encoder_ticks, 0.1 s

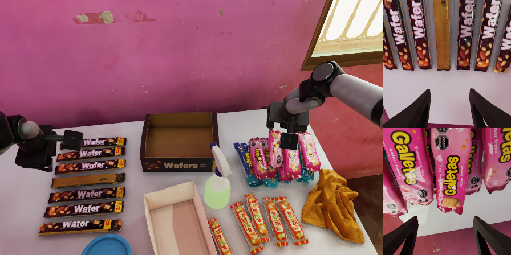R joints -80 42 -79 -61 -40 -50 -44, 515 -277 124, 18 -7 -98, 32 95 -1, 61. L joints -92 59 -96 -74 15 0 -61, 456 372 164, 9 0 -100, -100 4 -9, 43. Camera 11 62 778, 64 -8 -77, -13 -99 0
1143,2521,1149,1352,1597,1477,1548,61,1006,2715,955,1202,2223,2048,1349,43

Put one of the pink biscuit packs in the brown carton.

1173,2493,1178,1394,1532,1498,1587,62,1006,2715,955,1202,2223,2048,1349,43
